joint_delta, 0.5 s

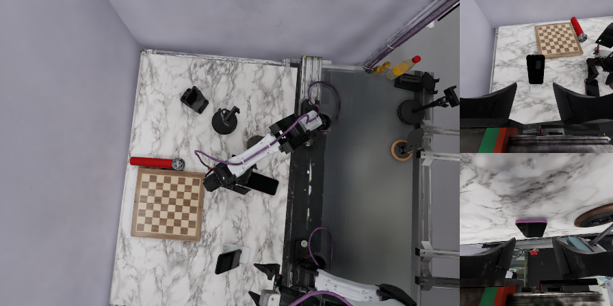R joints 36 129 100 -74 -14 50, 246 -39 47, -32 8 -94, -25 -97 1, 87. L joints -3 28 41 -34 3 2, 227 288 241, 92 -10 -38, -11 -99 -1, 87. Camera 333 -54 1054, 1 -8 -100, -100 -8 0

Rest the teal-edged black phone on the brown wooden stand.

R507520480542507506500 L500500500500500500499
